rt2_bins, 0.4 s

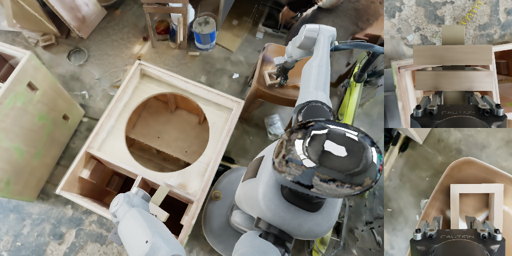R 97 -733 532, -1 0 -100, 59 -81 -1, 45. L 360 261 884, 0 0 -100, 100 -10 0, 39. Camera 198 223 1875, 16 -32 -93, -90 -44 0

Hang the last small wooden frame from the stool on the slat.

0 129 129 128 128 128 128 139 128 128 128 128 128 128 255
